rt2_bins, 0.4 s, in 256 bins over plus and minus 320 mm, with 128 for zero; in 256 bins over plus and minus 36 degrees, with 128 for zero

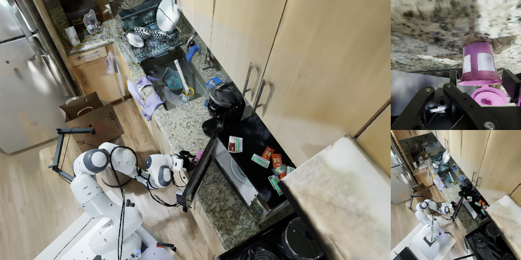R 582 23 40, 72 -37 -58, 46 89 0, 60. Camera -18 -451 1654, 40 33 -85, 66 -75 2

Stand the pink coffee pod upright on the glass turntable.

0 128 128 128 129 127 128 200
